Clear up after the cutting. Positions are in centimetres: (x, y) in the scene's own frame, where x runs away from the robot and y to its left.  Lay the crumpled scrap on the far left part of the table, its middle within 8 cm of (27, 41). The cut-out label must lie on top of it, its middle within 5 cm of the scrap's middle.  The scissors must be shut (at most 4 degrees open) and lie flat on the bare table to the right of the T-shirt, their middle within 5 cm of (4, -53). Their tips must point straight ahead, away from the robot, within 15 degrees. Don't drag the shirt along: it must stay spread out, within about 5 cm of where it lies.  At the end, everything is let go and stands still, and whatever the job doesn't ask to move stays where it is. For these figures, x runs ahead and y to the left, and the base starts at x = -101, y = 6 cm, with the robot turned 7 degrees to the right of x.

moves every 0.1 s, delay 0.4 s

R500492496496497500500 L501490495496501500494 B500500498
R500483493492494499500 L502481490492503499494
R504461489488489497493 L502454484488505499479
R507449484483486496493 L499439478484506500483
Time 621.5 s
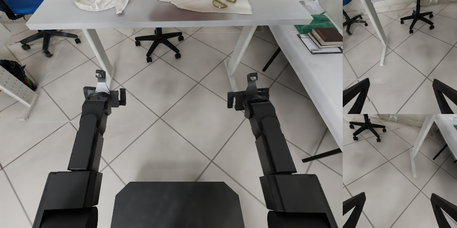C560 R573629351508553584599483502099e581607233 L435626352489552585599515504099e432607234

R510434484482484494490 L501421480485507500474
R507426485481483494494 L500417479484506499484
R510426484480484492491 L499420479484505499474
R510431482479484492494e619377557 L499425479484504498484
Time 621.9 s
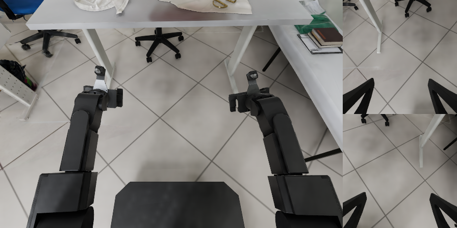C560 R571627344499572570598486517094e587604235 L437622345494571570599512496080e428605236

R518441478479482484491 L485445465476507509481e355312564
R517446473476484484495e573340552 L484453458473504507490e409327548
R509455474479487488494e534369540 L484466462478501506490e452373527
R508462475481489489500e514391529 L485473475487500506500e477419511
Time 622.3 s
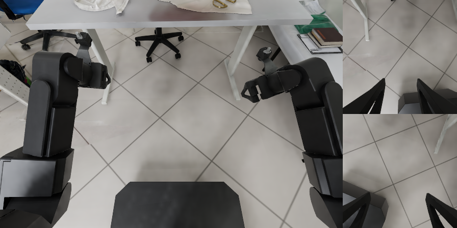C560 R570604335485591539591497542082e607588248 L442593338508584553599499486045e411591250

R513471483487494490500e506421516 L492486492497500504500
R511479492493497493500 L504499499
R503494492495497497500 L506503498
R502499497 L506501499e501494503
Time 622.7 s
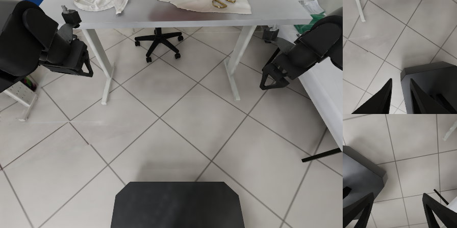C560 R572587326493599509580501560073e634541266 L439577327506596527598499481027e378543266

R501496500 L506501499e501493503
R500495500 L503499500
R500496500 L500498502
R500496500
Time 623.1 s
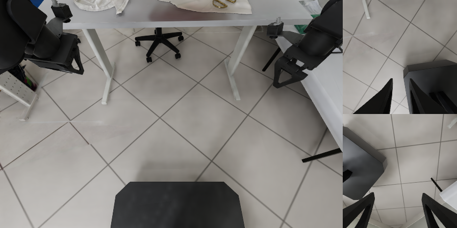C560 R575580323500600499578500563072e634522271 L437575326504596526598501482026e376535266

R501498499
R501499499
hold
hold
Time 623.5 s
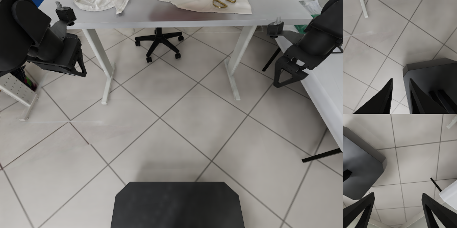C560 R575580323501600499577500563072e634522271 L438576325504597525598501481026e377534267

hold
B505500500
B510501500
B515501500
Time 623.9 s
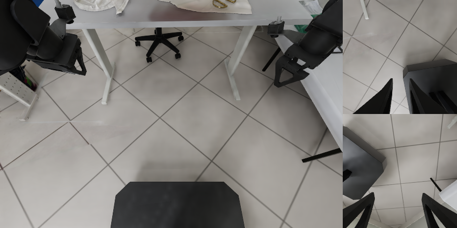C560 R576580323501600499577500563072e634522271 L438575326505596526598501481026e377534267

B518502500
B520502500
B520503500
B520503500
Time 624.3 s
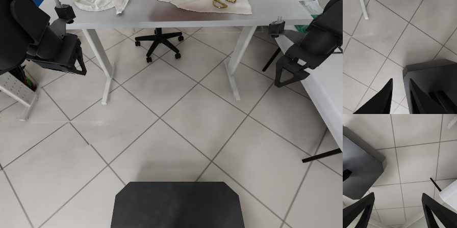C560 R576580323501600499577500563072e635522271 L438575326505596526598500481026e377534268

B520503500
B520503500
B520503500
B520503500
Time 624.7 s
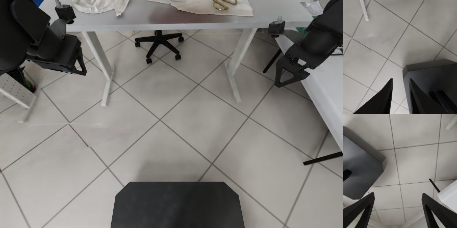C560 R574574323501600499578500563072e633516270 L436570326505596526598500480026e375528268

B520503500
B520502500
B520502500
B520502500
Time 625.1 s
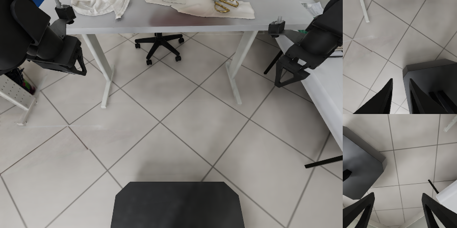C560 R577579322501600499577500564072e636521271 L439575325505596526598500481026e378533266

B520503500
B520503500
B520503500
B520503500
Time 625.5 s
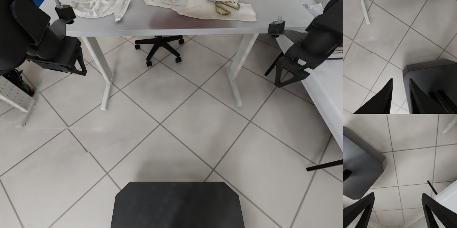C560 R580579322501600499577500564072e639521270 L442575325505596526598500481026e381533266

B520503500
B520503500
B520503500
B520503500
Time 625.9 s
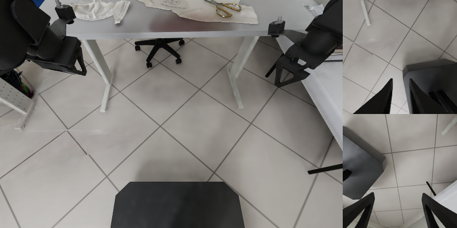C561 R577581325501600499577500564072e636523273 L439576326504596526598500482026e379535267

B520503500
B520503500
B520502500
B520502500
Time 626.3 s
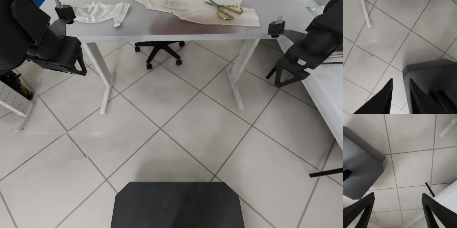C560 R577579320501600499577500564072e636521268 L439574323505596526598500481026e378533264

B520502500
B520503500
B520503500
B520503500
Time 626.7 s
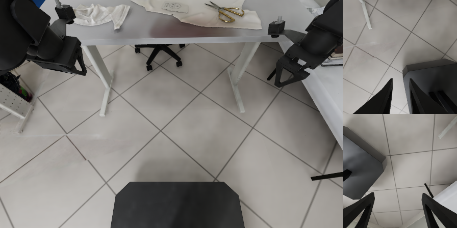C560 R577578323501600499578500563072e635520270 L440574327505596526598500480026e377532269

B520503500
B520503500
B520503500
B520503500
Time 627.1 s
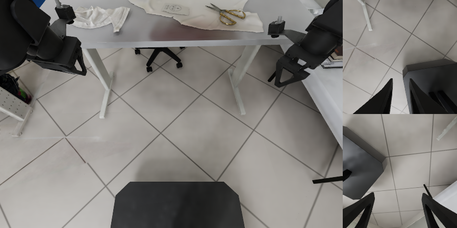C560 R575578322501600499577500564072e635520271 L438574324504596526598500482026e377532265

B520503500
B520503500
B520503500
B520502500
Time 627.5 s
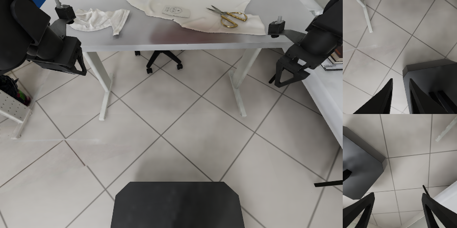C560 R575578322501600499578500563072e634520270 L438574326505596526598500480026e376532268

B520502500
B520502500
B520503500
B520503500
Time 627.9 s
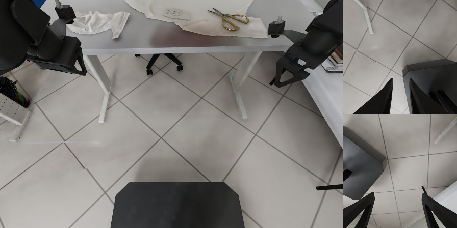C561 R576580321501600499577500564072e635522269 L438576323505596526598500481026e377534264

B520503500
B520503500
B520503500
B520503500
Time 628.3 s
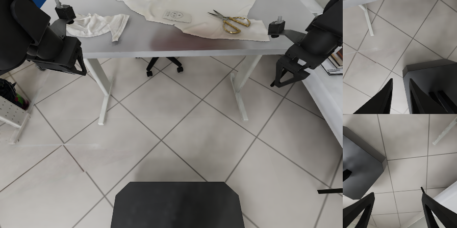C560 R577580322501600499578500563072e636522270 L440576326505596526598500480026e378534268

B520503500
B520503500
B520503500
B520503500
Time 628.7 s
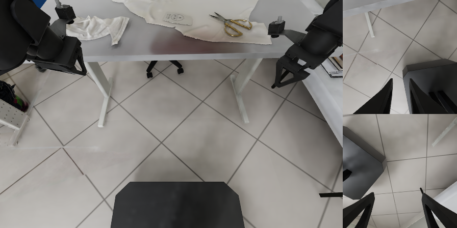C561 R576579321501600499577500563072e634521268 L438575325505596526598500480026e376533266

B520502500
B520502500
B520502500
B520503500
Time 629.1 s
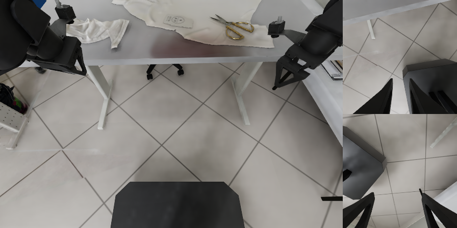C560 R576578321501600499578500563072e634520268 L439574325505596526598500480026e377532267

B520503500
B520503500
B520503500
B520503500
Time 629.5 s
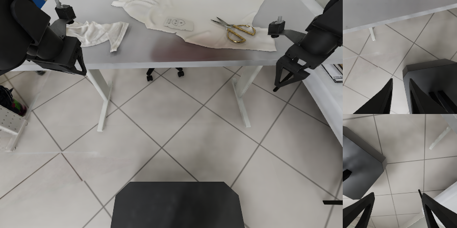C560 R574578320501600499577500564072e633520268 L437574323505596526598500481026e375532264

B520503500
B520503500
B520503500
B520503500
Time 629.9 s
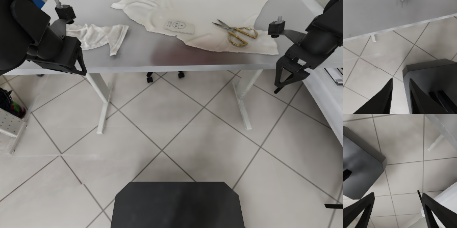C560 R577578320501600499578500562072e635521267 L439574326505596526598500479026e377532268

B520502500
B520502500
B520502500
B520503500
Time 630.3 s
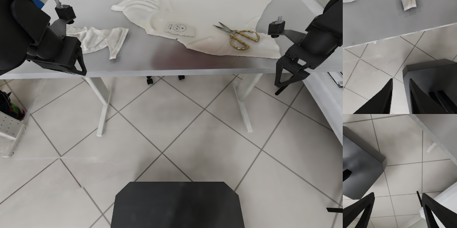C561 R571578323501600499578500563072e630520271 L434574328505596526598500480026e372532269

B520503500
B520503500
B520503500
B520503500
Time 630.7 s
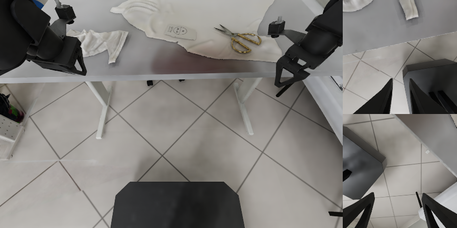C560 R576578322501600499578500563072e635520269 L439574327505596526598500480026e377532269

B520503500
B520503500
B520503500
B520503500
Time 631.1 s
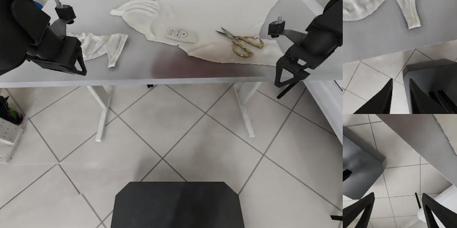C560 R577581319501600499578500563072e635523266 L440577324505596526598500480026e378535266

B520503500
B520502500
B520502500
B520502500
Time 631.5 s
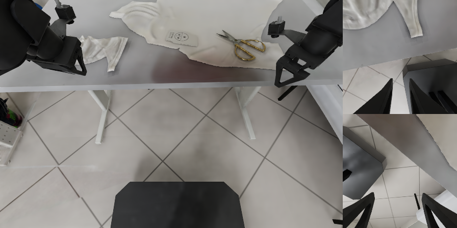C561 R577579321501600499578500563072e635521268 L439574326505596526598500480026e377533268

B520503500
B520503500
B520503500
B520503500
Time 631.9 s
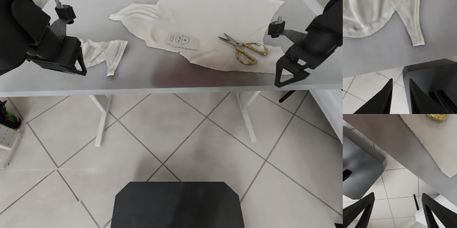C561 R576580326501600499577500563072e635522273 L438576329505596526598500481026e377534270

B520503500
B520503500
B520503500
B520503500
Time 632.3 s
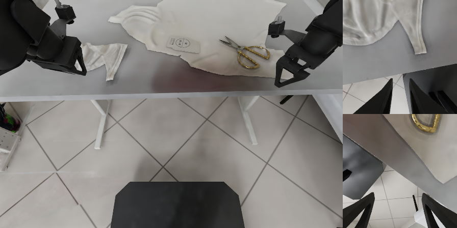C560 R576578324501600499577500563072e635520271 L439573327505596526598500481026e377532268

B520503500
B520503500
B520502500
B520502500
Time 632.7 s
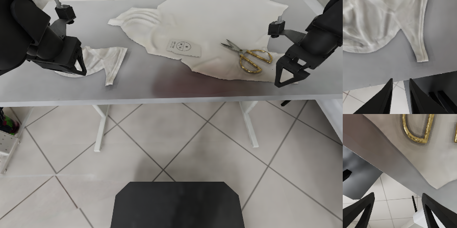C560 R575583318501600499578500563072e634525266 L438579322505596526598500480026e376537264

B520502500
B520503500
B520503500
B520503500
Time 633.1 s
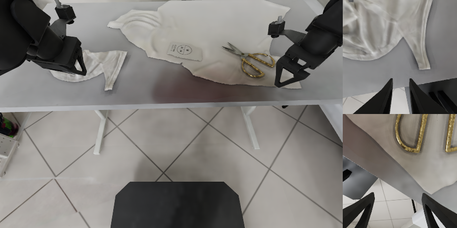C560 R576578322501600499578500563072e634520269 L438574326505596526598500480026e376532268

B520503500
B520503500
B520503500
B520503500
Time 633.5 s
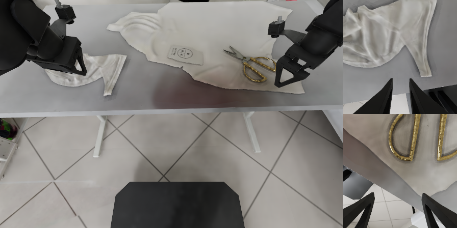C561 R579578318501600499578500563072e638520266 L442574323505596526598500480026e380532264

B520503500
B520503500
B520503500
B520502500
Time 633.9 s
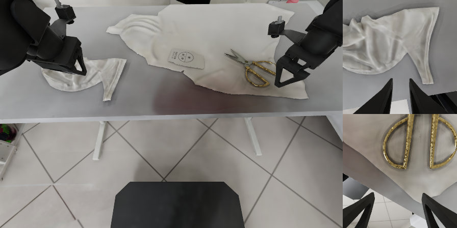C560 R577579323501600499578500563072e636521271 L440574327505596526598500480026e378533269

B520502500
B520502500
B520503500
B520503500
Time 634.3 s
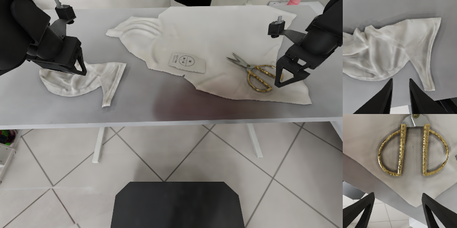C561 R576581322501600499577500563072e635523269 L439577325505596526598500480026e377535267

B520503500
B520503500
B520503500
B520503500
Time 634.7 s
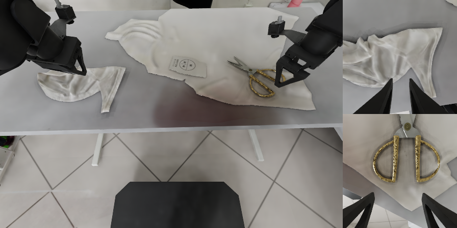C560 R579578324501600499577500564072e638520272 L442574327505596526598500481026e380532268

B515502500
B510502500
B505501500
hold
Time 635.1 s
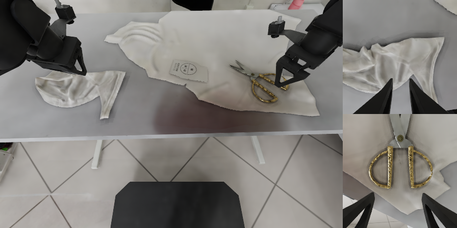C561 R577581317501600499578500563072e635523265 L439577321505596526598500480026e377535263

hold
hold
R495507503500499501500
R490515507500498501500
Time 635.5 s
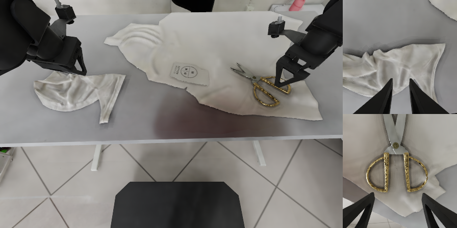C561 R577580322501600499577500564072e636522270 L440576325505596526598500481026e378534266

R490526506
R491534503498498500500e490500517
R497531498497498499500e492495512
R502519499498499498500
R499510504
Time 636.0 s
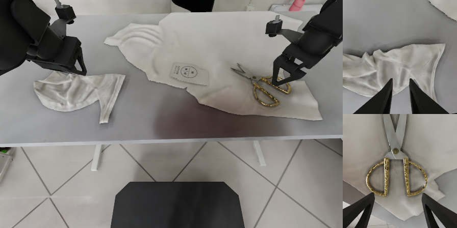C561 R575581324499600502576500565072e635522271 L440576325505596526598500481026e378534266

R500513501
R499510500e496495506
R499508498e496495506
R500504498
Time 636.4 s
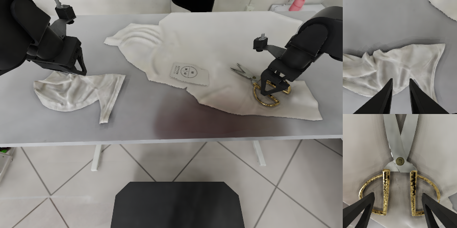C561 R574591324499600500575501566072e633522275 L440576325505596526598500481026e378534266

R499503499
R499504499499500499460
R499504499499500499460
R499503499499500500460
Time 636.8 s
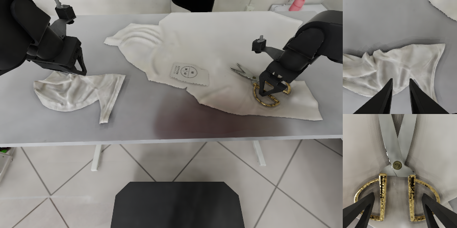C561 R574593325499600501575500566072e632521276 L440576325505596526598500481026e378534266

R501503499499500500462
R502503499499501499474
R502503499499501499474
R501502499500500500474
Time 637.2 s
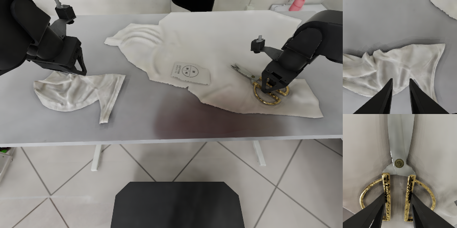C561 R573593325499600500575500567032e632521276 L440576325505596526598500481026e378534266

R501494499
R501486499
R500475500
R499467501e502476496
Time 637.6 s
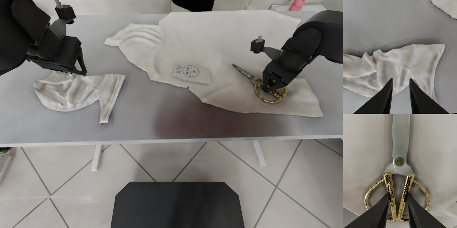C561 R573593325500600500575500566027e632520277 L440576325505596526598500481026e378534266

R499466504504500501490e502473496
R501470506504499500490
R500484501
R500491501
R500491502
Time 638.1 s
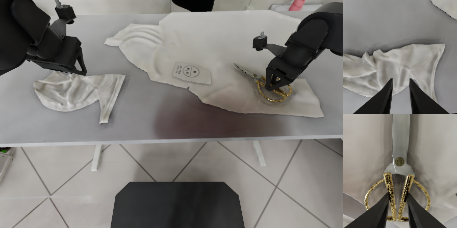C561 R573588323500600497575502566027e632517277 L440576325505596526598500481026e378534266

R500490502
R500490502
R500490502
R499492501
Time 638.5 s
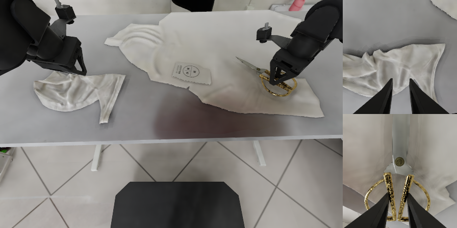C561 R574584324501600497575501566027e632514276 L440576325505596526598500481026e378534266

R498495501
R498496501
R499497501
R500498501
hold
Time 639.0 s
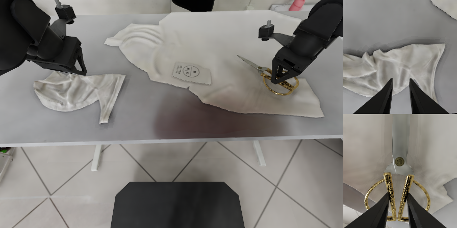C561 R574583324500600498575501566027e632513276 L440576325505596526598500481026e378534266

hold
hold
R511500501500503500490
R522501501500506500490
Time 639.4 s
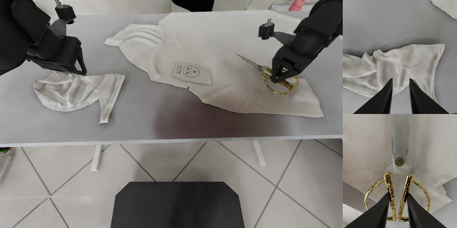C561 R573582324500600499575501567027e633513275 L440576325505596526598500481026e378534266

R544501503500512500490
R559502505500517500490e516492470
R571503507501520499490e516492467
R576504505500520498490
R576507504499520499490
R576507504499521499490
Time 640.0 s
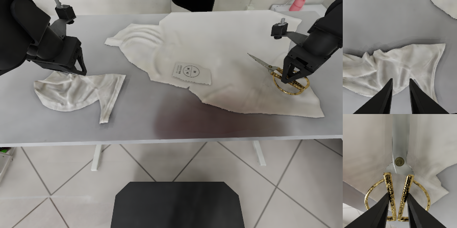C561 R583582324499600499580502560027e636512269 L440576325505596526598500481026e378534266

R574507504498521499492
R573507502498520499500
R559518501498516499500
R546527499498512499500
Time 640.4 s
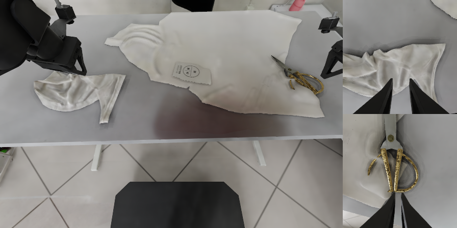C561 R611582327499600501593501538004e642510257 L440576325505596526598500481026e378534266

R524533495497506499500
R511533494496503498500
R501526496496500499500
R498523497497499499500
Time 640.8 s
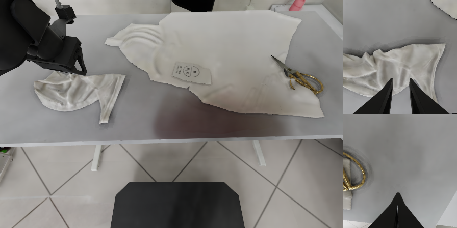C561 R635583330499600503599501516000e643510253 L440576325505596526598500481026e378534266

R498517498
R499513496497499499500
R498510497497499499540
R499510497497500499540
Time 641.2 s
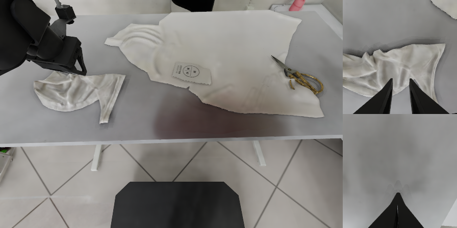C561 R640590329499600502599500512000e643512254 L440576325505596526598500481026e378534266

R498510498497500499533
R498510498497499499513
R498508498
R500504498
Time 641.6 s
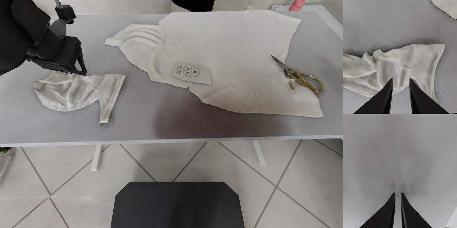C561 R639592329499600502599500512019e643513255 L440576325505596526598500481026e378534266

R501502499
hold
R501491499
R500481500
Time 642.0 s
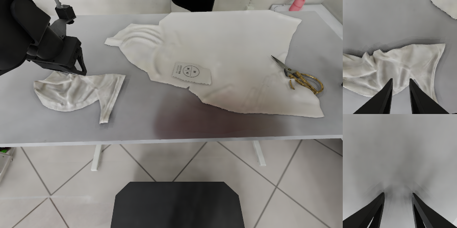C561 R639594328500600500599500513041e642513256 L440576325505596526598500481026e378534266

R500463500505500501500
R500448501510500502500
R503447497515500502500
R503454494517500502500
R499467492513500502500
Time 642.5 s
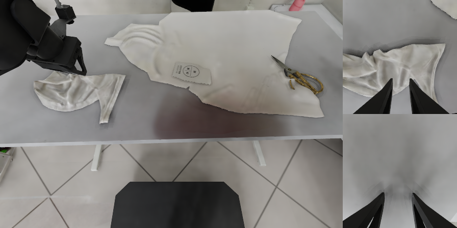C561 R639592327500600497599500513041e643512255 L440576325505596526598500481026e378534266

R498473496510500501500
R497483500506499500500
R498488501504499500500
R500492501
